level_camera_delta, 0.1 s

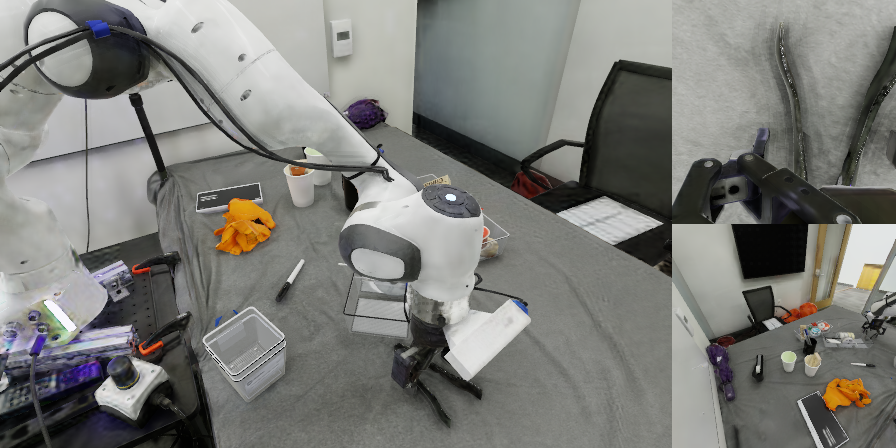R 115 596 411, 0 100 1, -80 0 -60, 83. Camera 610, -4 56 82, 100 7 0

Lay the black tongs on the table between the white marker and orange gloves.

R500500500500500500497
